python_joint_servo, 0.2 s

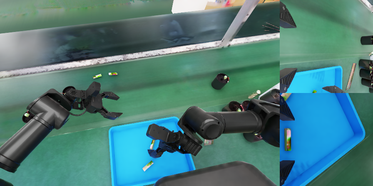R joints -50 -47 74 -133 -103 58 -51, 271 -18 42, 22 36 -91, 85 -53 -1, 87. L joints -64 58 -76 -93 41 14 -53, 467 114 107, 4 -75 -66, -100 -5 0, 87. Camera 142 73 784, 49 -10 -87, -19 -98 0
right.servo_j([-0.866, -0.821, 1.300, -2.329, -1.790, 1.015, -0.892])
right.gripper.move(0.087)
left.servo_j([-1.108, 1.014, -1.331, -1.615, 0.719, 0.250, -0.933])
left.gripper.move(0.087)

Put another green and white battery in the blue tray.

right.servo_j([-0.876, -0.954, 1.195, -2.351, -1.894, 1.045, -0.863])
right.gripper.move(0.088)
left.gripper.move(0.088)
